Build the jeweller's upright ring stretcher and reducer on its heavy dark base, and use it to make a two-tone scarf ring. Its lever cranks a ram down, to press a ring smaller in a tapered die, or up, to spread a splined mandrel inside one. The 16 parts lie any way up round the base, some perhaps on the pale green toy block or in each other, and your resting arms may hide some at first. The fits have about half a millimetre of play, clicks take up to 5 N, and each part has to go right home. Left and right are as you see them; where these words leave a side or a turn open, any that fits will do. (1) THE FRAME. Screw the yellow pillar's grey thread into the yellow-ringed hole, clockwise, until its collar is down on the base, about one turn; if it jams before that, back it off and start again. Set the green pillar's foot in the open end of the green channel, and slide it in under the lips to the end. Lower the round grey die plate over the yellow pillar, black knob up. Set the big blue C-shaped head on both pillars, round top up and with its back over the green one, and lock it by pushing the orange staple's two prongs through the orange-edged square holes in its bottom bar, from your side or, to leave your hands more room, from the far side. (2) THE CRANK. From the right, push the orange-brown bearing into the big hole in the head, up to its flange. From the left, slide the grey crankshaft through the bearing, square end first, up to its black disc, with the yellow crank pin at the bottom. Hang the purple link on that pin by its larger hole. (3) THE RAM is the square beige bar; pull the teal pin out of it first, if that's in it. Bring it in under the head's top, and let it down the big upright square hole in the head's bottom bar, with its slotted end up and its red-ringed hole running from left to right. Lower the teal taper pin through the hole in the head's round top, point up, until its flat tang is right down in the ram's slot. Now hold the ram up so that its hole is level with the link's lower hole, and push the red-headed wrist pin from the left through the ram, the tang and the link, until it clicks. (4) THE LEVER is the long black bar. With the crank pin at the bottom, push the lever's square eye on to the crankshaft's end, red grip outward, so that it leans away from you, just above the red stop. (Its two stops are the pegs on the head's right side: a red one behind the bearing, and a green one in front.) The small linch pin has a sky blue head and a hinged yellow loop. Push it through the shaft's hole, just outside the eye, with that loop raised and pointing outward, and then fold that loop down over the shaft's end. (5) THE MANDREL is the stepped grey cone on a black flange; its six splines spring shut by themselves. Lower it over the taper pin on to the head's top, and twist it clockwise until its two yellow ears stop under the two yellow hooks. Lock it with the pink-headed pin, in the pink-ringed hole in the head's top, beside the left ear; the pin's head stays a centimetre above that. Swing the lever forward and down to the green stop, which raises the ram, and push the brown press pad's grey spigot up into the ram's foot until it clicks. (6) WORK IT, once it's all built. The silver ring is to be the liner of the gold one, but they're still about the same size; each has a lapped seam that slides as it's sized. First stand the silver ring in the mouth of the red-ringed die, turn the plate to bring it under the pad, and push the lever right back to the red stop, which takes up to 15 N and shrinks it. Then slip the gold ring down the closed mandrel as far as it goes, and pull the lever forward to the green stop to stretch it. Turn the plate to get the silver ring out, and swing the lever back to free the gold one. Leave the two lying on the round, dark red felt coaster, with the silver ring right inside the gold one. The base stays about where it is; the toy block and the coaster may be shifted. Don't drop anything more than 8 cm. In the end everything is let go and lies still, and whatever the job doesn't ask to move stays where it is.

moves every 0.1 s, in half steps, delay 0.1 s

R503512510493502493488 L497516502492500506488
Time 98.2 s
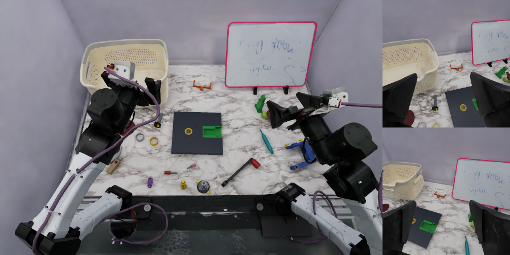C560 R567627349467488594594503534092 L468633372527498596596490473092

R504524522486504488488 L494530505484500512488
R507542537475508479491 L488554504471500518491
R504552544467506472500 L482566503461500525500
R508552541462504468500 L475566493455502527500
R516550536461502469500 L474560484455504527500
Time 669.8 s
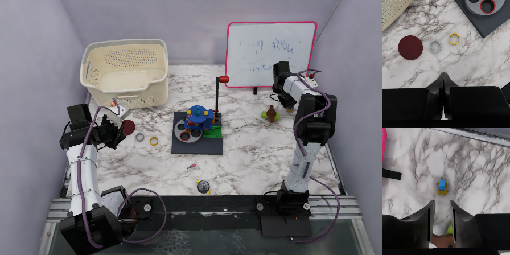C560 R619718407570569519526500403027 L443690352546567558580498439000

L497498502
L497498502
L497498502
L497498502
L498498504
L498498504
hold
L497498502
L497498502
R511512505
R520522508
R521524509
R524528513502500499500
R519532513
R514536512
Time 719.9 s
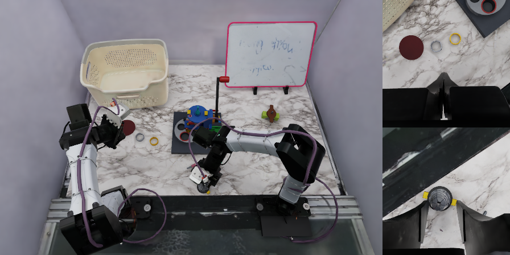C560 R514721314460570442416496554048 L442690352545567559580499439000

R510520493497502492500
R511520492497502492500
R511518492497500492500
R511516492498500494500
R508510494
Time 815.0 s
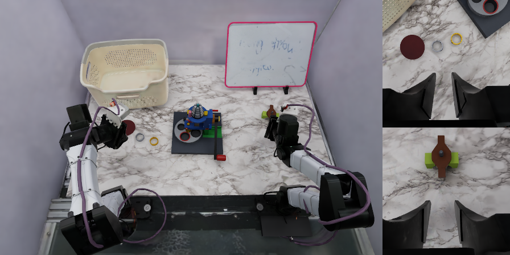C560 R593716375517552584598499481042 L442690352544567559580500440029

R507504530507498500500
R506500533509498499500
R503496535509498499500
R502494533509496499500
R503490528509496499500
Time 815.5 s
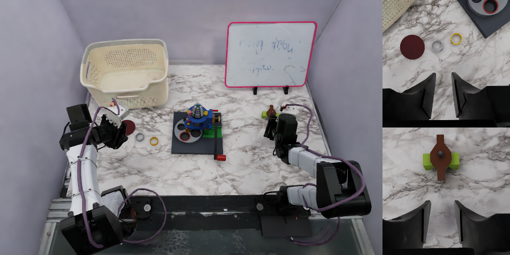C560 R593719377517553583598499480042 L442690352544567559580500440029

R503484525510496497500
R502484523510498497500
R502486520509498499500
R501488519508498497500
R502490516506498498500
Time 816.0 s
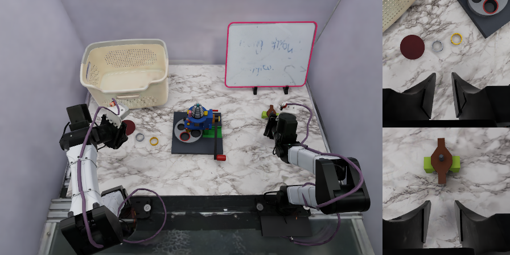C560 R594719379517551584598500481042 L442690352544567559580500440029

R501490512
R500494507
hold
hold
hold
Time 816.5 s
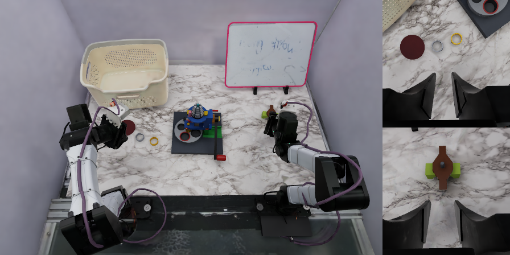C560 R594717381516548586598499482042 L442690352544567559580500440029

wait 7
R503506508498500501491
R504510519498500501491
R505512528498500501493
R506506535
R503496528
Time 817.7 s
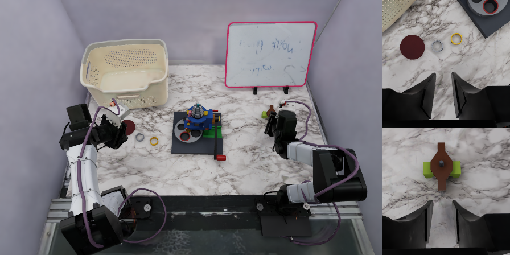C560 R594721383516552584598499481034 L442690352544567559580500440029

R503494528507500500500
R501492526507500500500
R503496528
R504494522
R504496519
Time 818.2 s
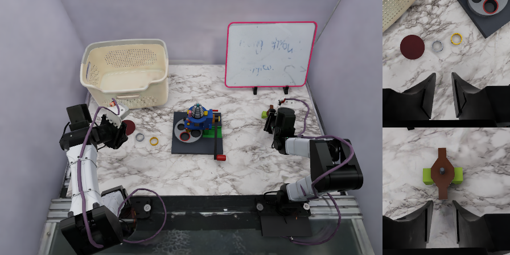C560 R595722387516552584598500481034 L442690352544567559580500440029

R504498516
R503500518
R503502518
R503498515
R502494513
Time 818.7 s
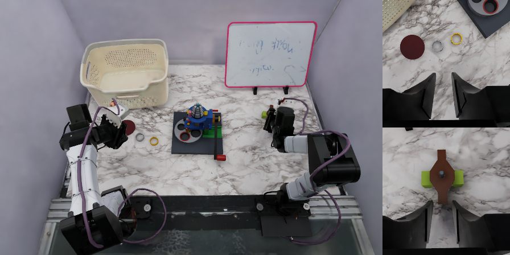C560 R595724388516552584598500481034 L442690352544567559580500440029

R501490509
R501488509
R500490507
R502490506
R501492504
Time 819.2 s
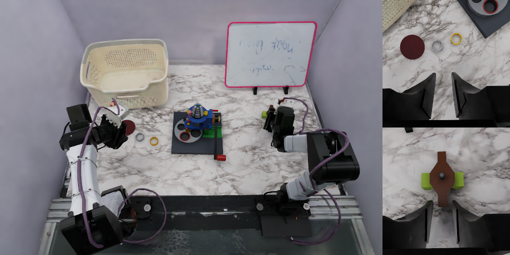C560 R595723389516551585598500481034 L442690352544567559580500440029

R501494504
R501496502
hold
hold
hold
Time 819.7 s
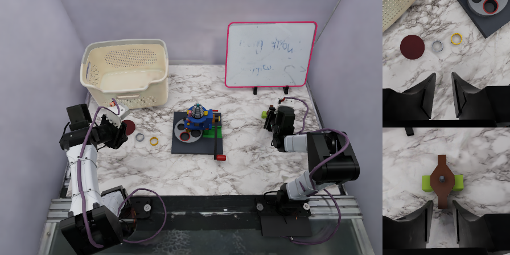C560 R595723390516549585598500481034 L442690352544567559580500440029

R500500500500500500466
R500500500500500500466
R500500500500500500478
R500500500500500500486
R500500500500500500486
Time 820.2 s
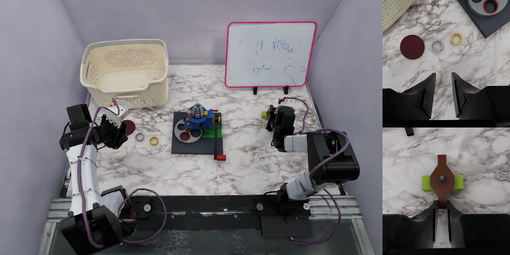C560 R595723390516550585598500481015 L442690352544567559580500440029

R500500500500500500486
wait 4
R500478500
R499456498
R499458498
R500466500
R501492494
R501512487492500499490
R500510490492500499490
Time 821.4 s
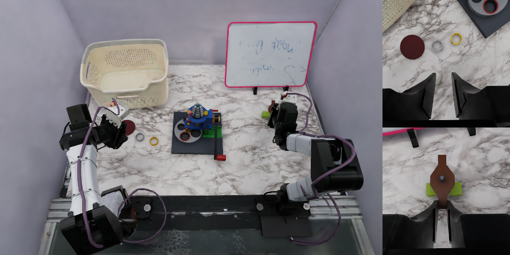C560 R595716391516548586598500481015 L442690352544567559580500440029

R500506493
R499504496
hold
R500494503
R500492503
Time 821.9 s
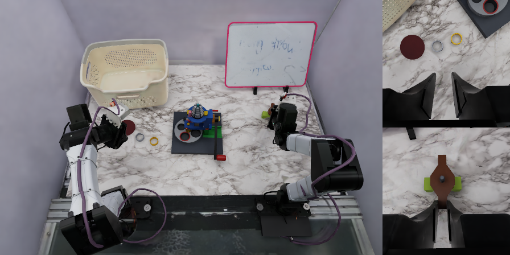C560 R595718389516551585598499482015 L442690352544567559580500440029

R500494503
R500494503
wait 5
R477488509502498503490
R451476518503498505490
R428464522506496508490
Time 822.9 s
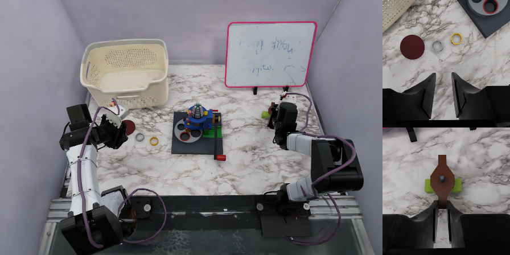C560 R593716391515550585599500483015 L442690352544567559580500440029

R416460521505498511490
R422464514502502513490
R450480506499506508490
R451482501497506510490
R445482495497506510490
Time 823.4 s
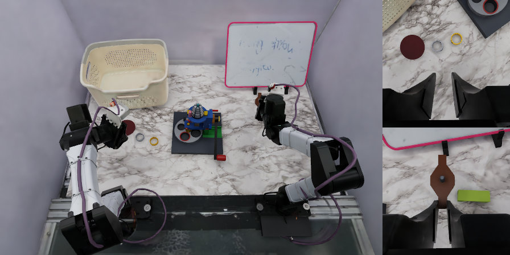C560 R578707396508546589599505489015 L442690352544567559580500440029

R430476496498504511490
R445478495500504510490
R448474493500506510490
R450476489500508510490
R432468487500506510490
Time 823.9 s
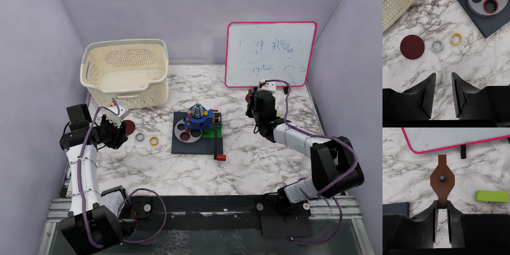C560 R565702396504545589599510491015 L442690352544567559580500440029

R446474490501504509490
R456476487500506507490
R464482484499508508490
R454478481499506508490
R443470479501504509490
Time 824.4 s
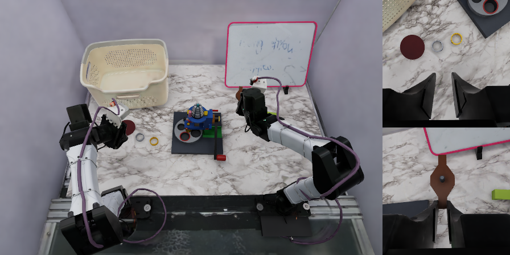C560 R553695394499544590599515493015 L442690352544567559580500440029

R448468478501504509490
R451468476501506509490
R453470475500506510490
R453468472501506509490
R453470469501506509490
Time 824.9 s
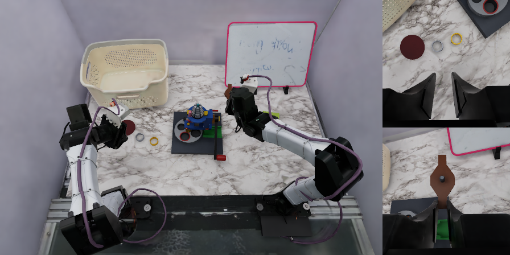C560 R540688390494541591598521497015 L442690352544567559580500440029

R457470467501506509490
R458468466500506510490
R459468468500506510490
R460466465501504509490
R460468462501504509490
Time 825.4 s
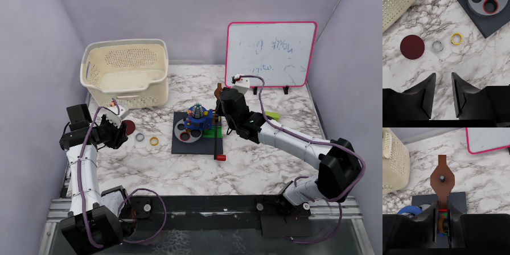C560 R529680385489539592596528500015 L442690352544567559580500440029

R473476465500506507490
R480480472499506506490
R486486478498508504490
R488488479500506503490
R485488476500506503490
